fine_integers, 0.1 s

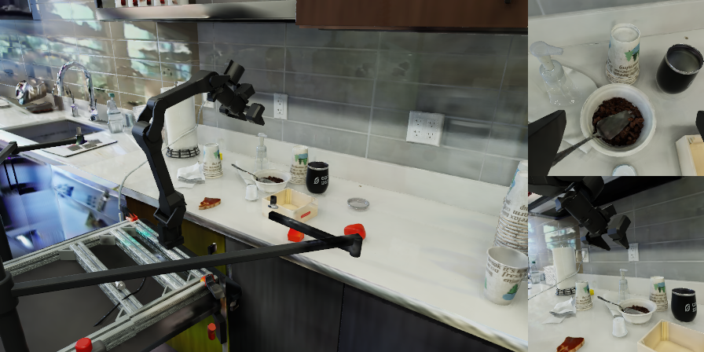R 363 1 293, 76 -1 -65, 0 -100 1, 86. Camera -508 -985 616, 63 68 -38, 73 -68 0
36278,52,29272,28440,-15,13132,8600

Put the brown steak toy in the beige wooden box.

36131,323,28353,28611,186,12738,8600
